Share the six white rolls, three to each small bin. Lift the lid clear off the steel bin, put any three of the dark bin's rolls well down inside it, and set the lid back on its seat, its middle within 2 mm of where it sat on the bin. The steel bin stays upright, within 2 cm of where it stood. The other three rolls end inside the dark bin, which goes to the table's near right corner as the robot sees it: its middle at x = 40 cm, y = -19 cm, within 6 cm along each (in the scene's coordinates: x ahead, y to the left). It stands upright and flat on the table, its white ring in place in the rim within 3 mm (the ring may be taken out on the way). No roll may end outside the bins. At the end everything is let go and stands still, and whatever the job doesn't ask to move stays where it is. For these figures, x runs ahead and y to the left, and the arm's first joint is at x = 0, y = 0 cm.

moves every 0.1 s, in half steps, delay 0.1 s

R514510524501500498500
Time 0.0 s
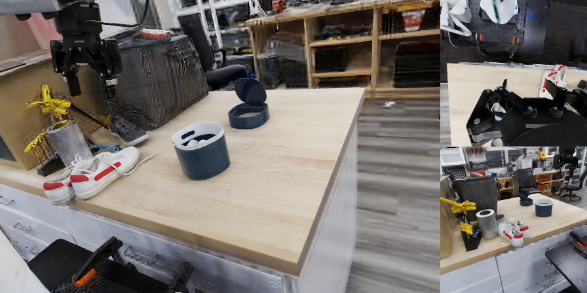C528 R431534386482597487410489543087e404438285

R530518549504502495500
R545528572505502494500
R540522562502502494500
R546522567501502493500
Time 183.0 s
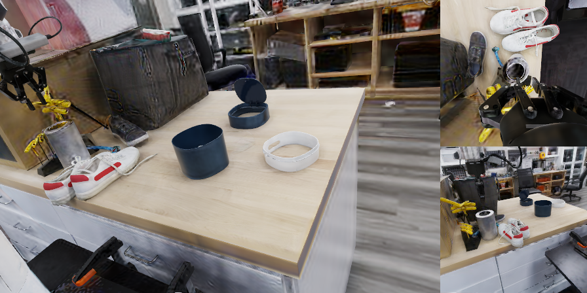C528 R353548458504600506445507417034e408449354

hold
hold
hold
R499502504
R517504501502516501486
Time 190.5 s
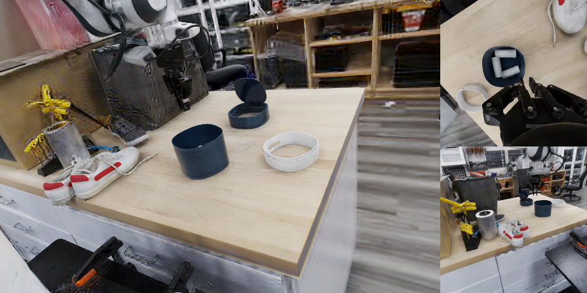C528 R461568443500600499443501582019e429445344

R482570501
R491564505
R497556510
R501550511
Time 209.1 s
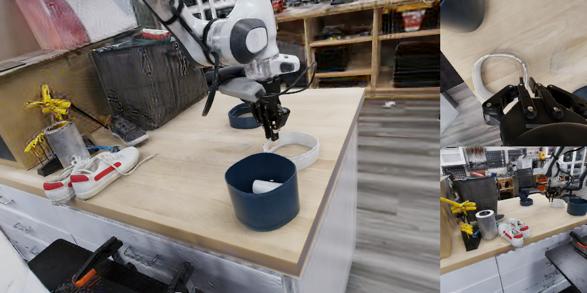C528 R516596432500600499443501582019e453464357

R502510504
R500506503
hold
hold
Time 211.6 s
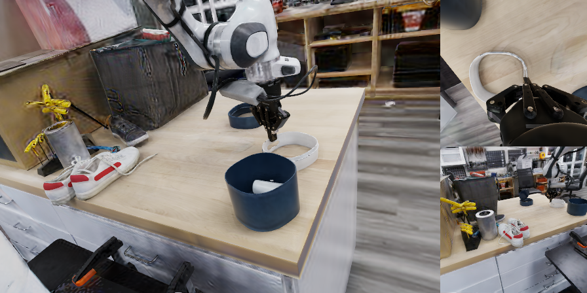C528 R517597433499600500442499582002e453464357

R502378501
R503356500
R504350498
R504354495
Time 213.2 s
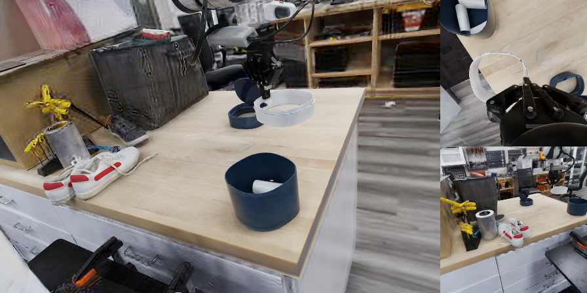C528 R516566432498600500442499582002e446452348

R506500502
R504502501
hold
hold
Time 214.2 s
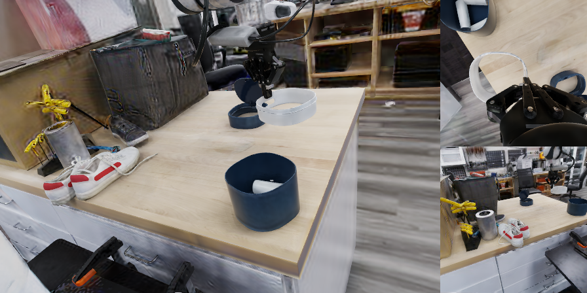C528 R517566432501600500442500581002e445452348

R454496423501500493498
R445490412501500493498
R438486405499502492498
R434488394500502490498
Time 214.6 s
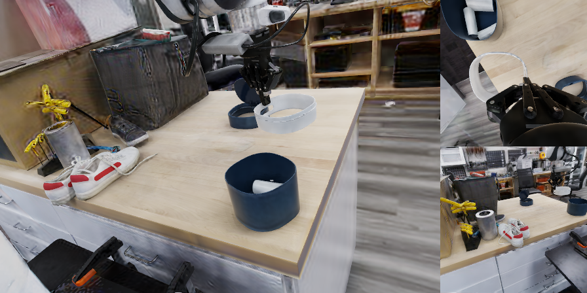C528 R514568424505600499442504581002e442448343

R440488411501500493498
R438488407501500493498
R438488405501500493498
R434490396500500490498
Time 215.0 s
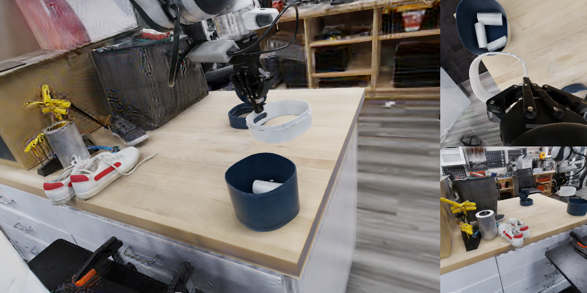C528 R509567414509600498442507581002e436443336

R442492413501500493498
R442490413501500493498
R444490417502500494498
R447492419502500494498
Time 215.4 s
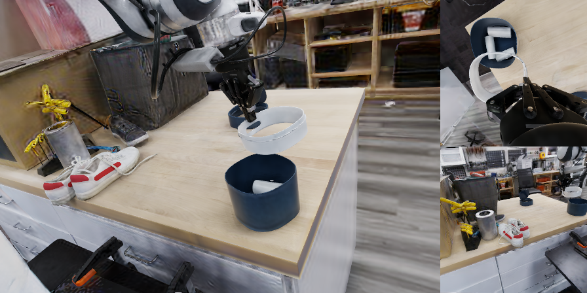C528 R504567403514599497442511581002e431439328

R447492425502500494498
R453492434
R463492450
R470500458502502497498
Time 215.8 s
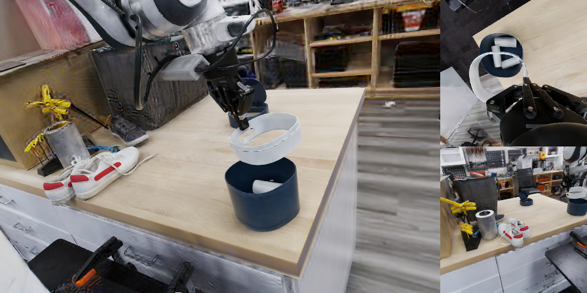C528 R499567395516599496442513581002e427436321

R475506464
R476510466
R478512467
R479510468501500498498
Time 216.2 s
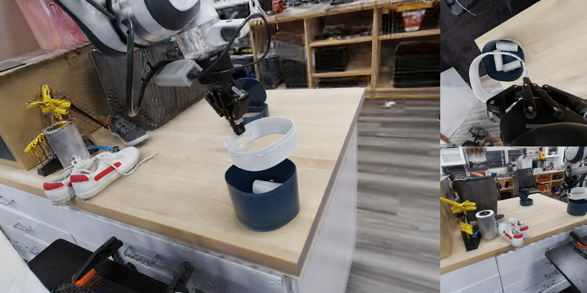C528 R497568392517598496443513581002e425436319

R482510468
R482508468
R484504472
R486500476
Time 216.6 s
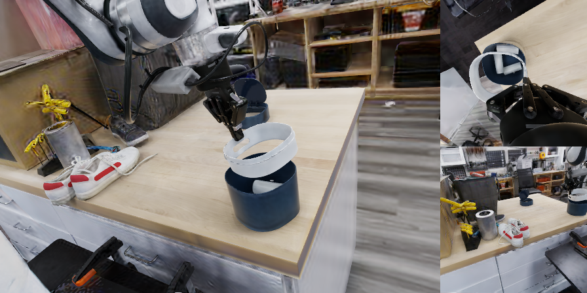C528 R496570390518598496442514580002e425436318

R489496478
R489494481
R491494483
R492496488
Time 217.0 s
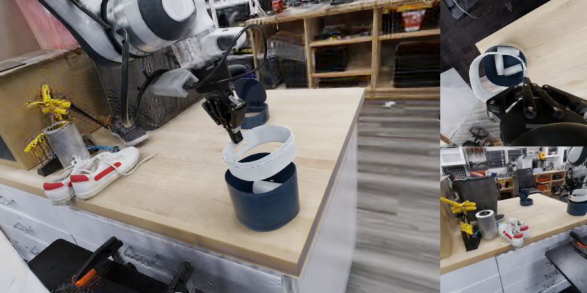C528 R495570388518598497443513581002e425435317

R495498493
hold
hold
R502502504
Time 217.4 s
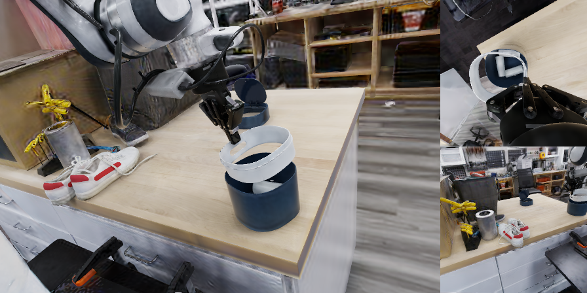C528 R494569387518598497443513581002e423435315

R502502504
R502502504
R502502504
R502502504
R502502504
R503502502
R503502502
R503512502
R503524502
R503532502500498497498
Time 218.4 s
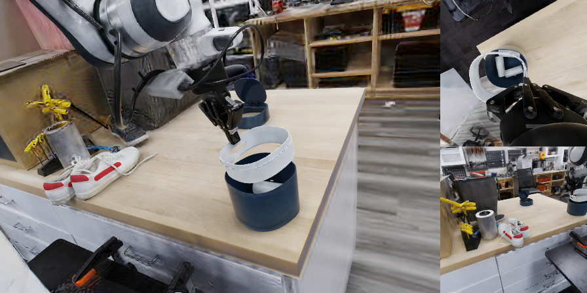C528 R494570387518598497443513581002e423435316

R503538502
R500532500
R497522500
R490512497500500503498
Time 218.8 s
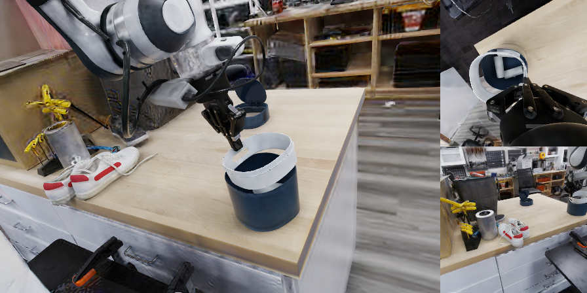C528 R494574387519598497442514580002e426436319

R487506494
R482502493
R477502490502500504498
R478500493
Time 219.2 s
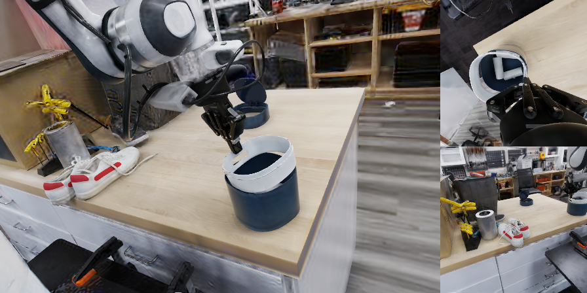C528 R494576387519598497442514580002e426436320

R479498494
R480496499
R478496503
R478496505504502508498
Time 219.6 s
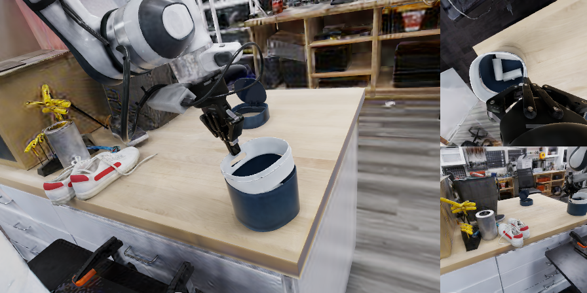C528 R493576387519598496441514580002e426436320

R478498505504502508498
R481500505505502517498
R485502503505498522498
R488504503504498527498
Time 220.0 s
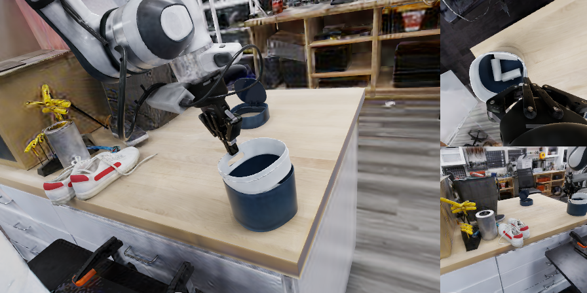C528 R491576388515599498443510581002e426436320

R493506499502496527498
R497510498500498523498
R498516499499498517498
R497520500499498514498
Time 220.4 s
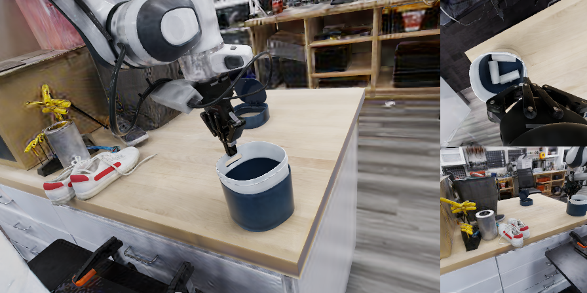C528 R491577388506600500442503581002e427436321

R497520500499496514498
R497514500500496513498
R500514500500498510498
R501514498499498507498
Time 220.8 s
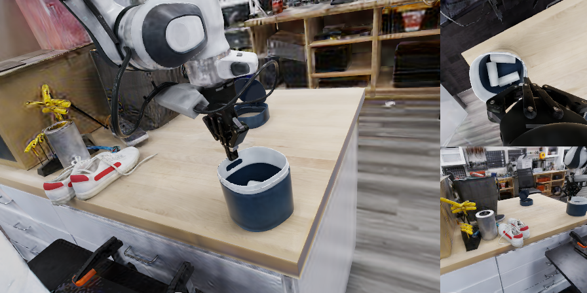C528 R491580388502600500441501581002e429437323

R501508498501498506498
R503504500
hold
hold
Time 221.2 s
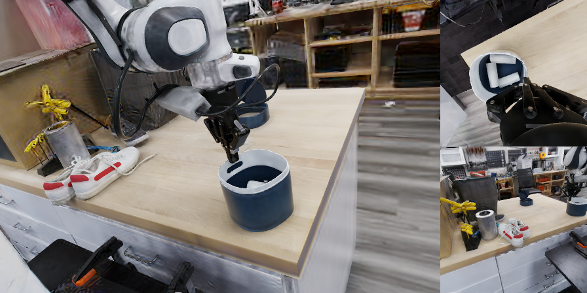C528 R491581388501600500441501581002e430438324

hold
R500502500501498506518
R500502500501498506518
R497502500499500504516
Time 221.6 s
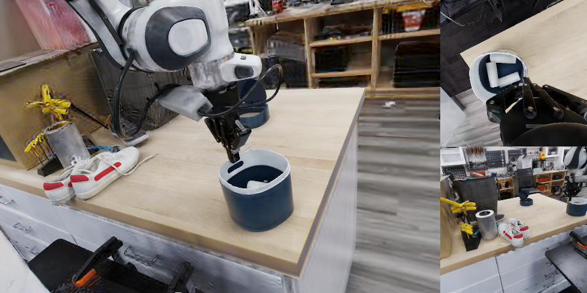C528 R491581388500600501441500581007e430438325

R496500502499500502508
R496498502
R494498501
R496498499
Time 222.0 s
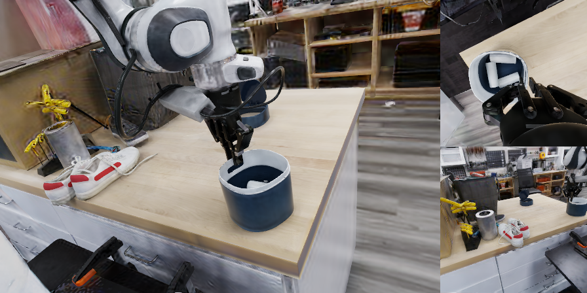C528 R491582388499600501441499580020e431438325

hold
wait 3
R498478499
R498458499
R500426500500500500540
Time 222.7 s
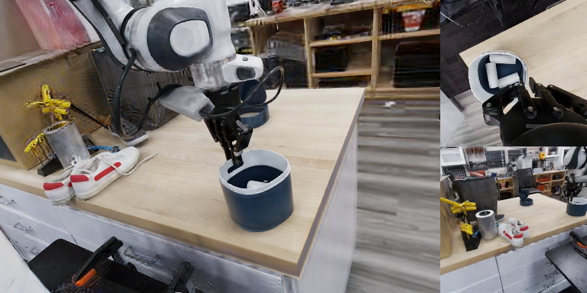C528 R491581388499600500441499581020e430438324

R501400498500500500540
R501378496500500497540
R501366493500500497540
R500362490499500494540
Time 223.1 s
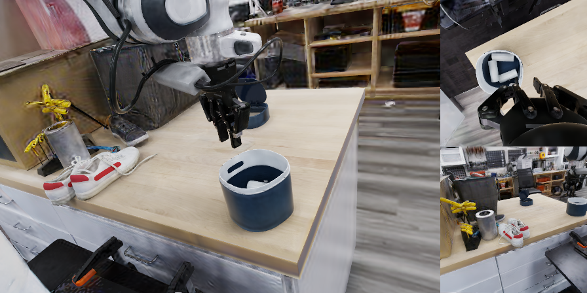C528 R491569389497600501441498581044e425436318

R502362488499500494539
R502404488499500494530
R503444490498500496522
R503482490497500495513
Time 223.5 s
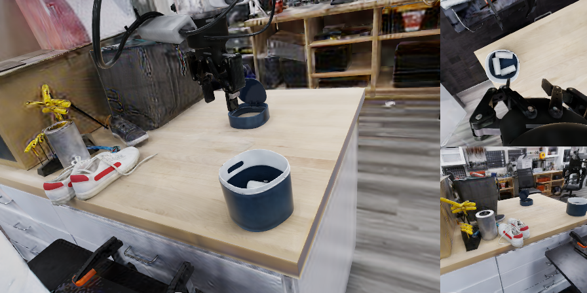C528 R490550389497600502441497581079e419434308

R506502489495500496500
R506506492495500496500
R508506493495500496500
R507506495
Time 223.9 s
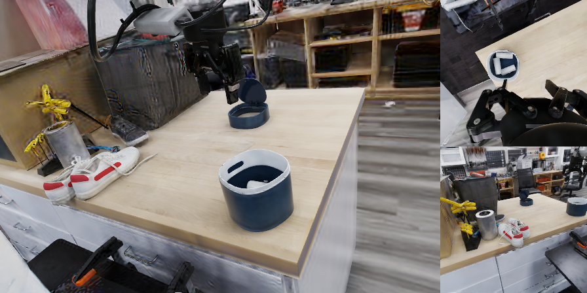C528 R490548389498600502441497581087e417434306

R505506497
R504504498
hold
hold
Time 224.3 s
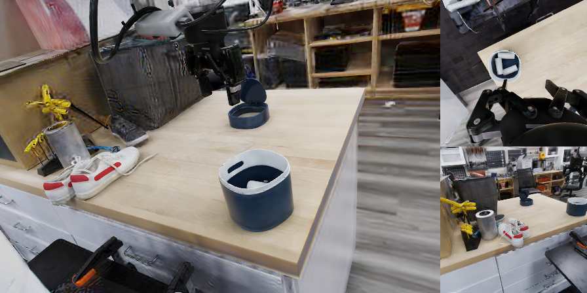C528 R491549388498600500441499581087e418434306

hold
hold
hold
hold
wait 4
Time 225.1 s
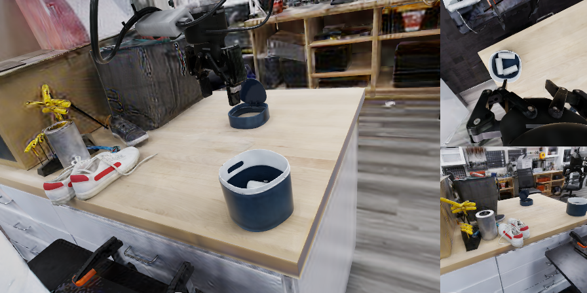C528 R491549388499600500441499581087e418434306

hold
hold
hold
hold
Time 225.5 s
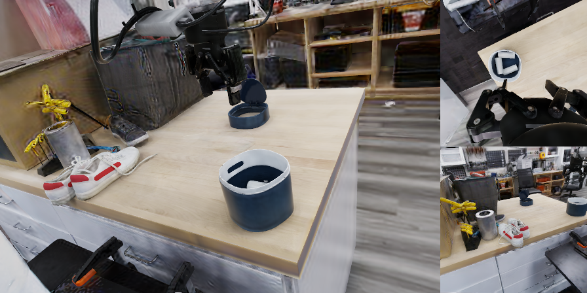C528 R491549388499600500441499581087e418434306

done
